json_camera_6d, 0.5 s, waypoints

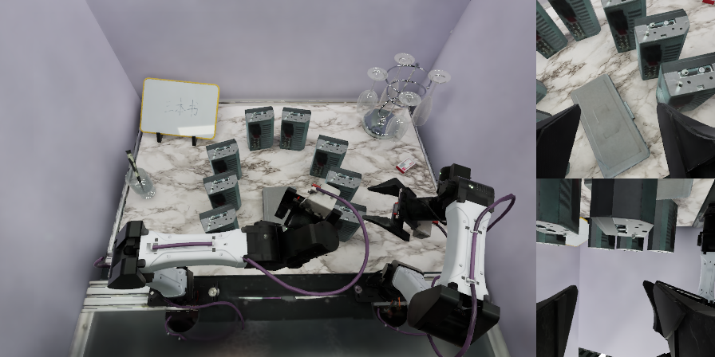R 272 69 774, -64 11 76, -31 87 -39, 80. L 101 69 745, 35 -60 72, 90 43 -9, 79. Camera 940, 1 -50 -87
{"right": {"position": [0.272, 0.069, 0.774], "rotation": [0.699, 0.487, 0.524, -0.309, 0.866, -0.393], "gripper": 0.080}, "left": {"position": [0.101, 0.069, 0.745], "rotation": [0.255, -0.680, -0.688, 0.900, 0.427, -0.088], "gripper": 0.079}}

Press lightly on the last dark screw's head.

{"right": {"position": [0.271, 0.070, 0.776], "rotation": [0.677, 0.531, 0.510, -0.294, 0.830, -0.474], "gripper": 0.080}, "left": {"position": [0.115, 0.053, 0.728], "rotation": [0.117, -0.673, -0.730, 0.922, 0.347, -0.172], "gripper": 0.080}}
